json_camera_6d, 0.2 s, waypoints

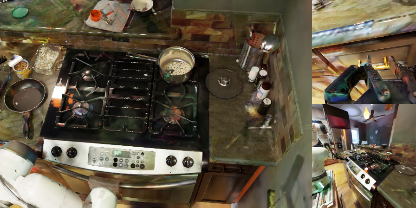R -666 251 1508, -4 -47 88, 97 20 15, 41. Camera 1551, -1 -53 -85
{"arm": {"position": [-0.666, 0.251, 1.508], "rotation": [0.247, -0.860, -0.446, 0.968, 0.199, 0.152], "gripper": 0.041}}

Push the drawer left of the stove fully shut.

{"arm": {"position": [-0.656, 0.268, 1.484], "rotation": [0.244, -0.868, -0.433, 0.969, 0.203, 0.139], "gripper": 0.040}}
